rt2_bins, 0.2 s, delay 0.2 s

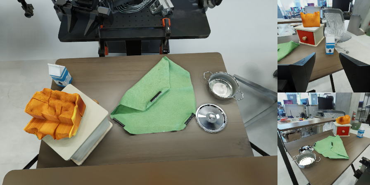R 327 -162 115, 92 -27 -28, -28 -96 0, 53. Camera 776 36 563, -45 0 -89, 0 100 0

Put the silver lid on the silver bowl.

0 149 134 121 132 134 137 99
